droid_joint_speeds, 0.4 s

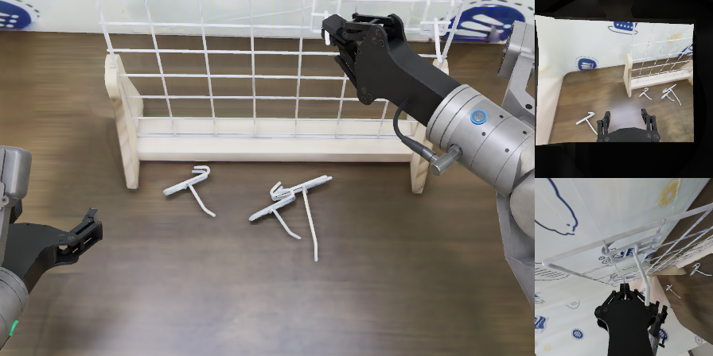R joints 20 7 -4 -94 129 28 -45, 585 -52 328, 70 70 -16, -26 5 -96, 3. L joints 7 22 4 -124 -37 61 17, 457 222 181, 77 -13 -62, -14 -99 3, 72. Camera 123 3 1015, 41 0 -91, 1 -100 0

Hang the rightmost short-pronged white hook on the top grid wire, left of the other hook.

[-0.02, 0.04, -0.05, 0.06, -0.02, 0.01, 0.12, 1.00, 0.00, 0.00, 0.00, 0.00, 0.00, 0.00, 0.00, 0.00]
